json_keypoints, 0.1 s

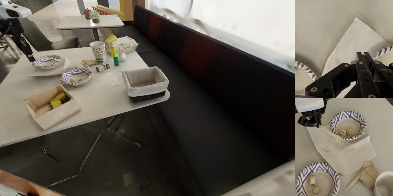R 491 163 107, 1 3 -100, 39 92 3, 8. Camera 113 -508 381, 71 17 -69, 27 -96 3
{"arm": {"points": [490.1, 160.1, 226.6, 485.2, 150.3, 106.2, 496.2, 176.3, 107.0]}}

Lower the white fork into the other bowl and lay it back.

{"arm": {"points": [497.3, 193.8, 225.6, 495.3, 183.9, 105.6, 500.0, 203.5, 105.6]}}
